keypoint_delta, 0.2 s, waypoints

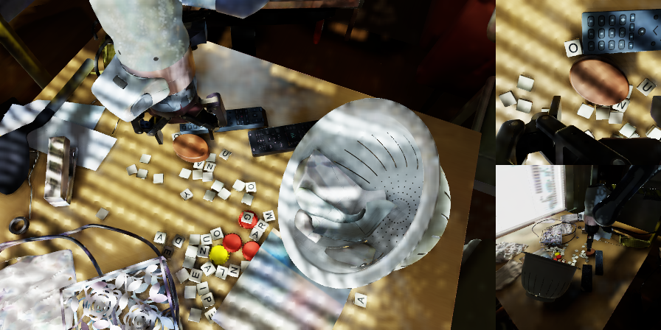R -117 490 301, 0 100 0, 100 0 9, 88. Camera 554, -1 89 45, 100 1 0

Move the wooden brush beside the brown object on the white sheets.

R500501501504500501495500500
